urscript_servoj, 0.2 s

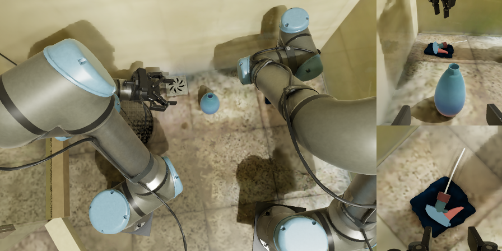R joints -71 -116 -111 -48 81 138, 558 -242 183, -6 -19 -98, -88 47 -4, 46. L joints -51 -116 -137 -54 37 129, 437 160 184, 22 -86 -46, -96 -28 7, 88. Camera 78 -6 1171, 23 10 -97, 13 -99 -7
servoj([-1.2358, -2.0304, -1.9299, -0.8414, 1.4153, 2.4063]) # right
rq_move(122) # right
servoj([-0.8836, -2.0186, -2.3953, -0.9484, 0.6418, 2.2516]) # left
rq_move(0) # left

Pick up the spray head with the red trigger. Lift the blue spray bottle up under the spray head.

servoj([-1.2971, -2.2132, -1.8392, -0.7758, 1.4751, 2.6047]) # right
servoj([-0.9776, -2.2756, -2.2551, -0.9727, 0.6257, 2.4527]) # left
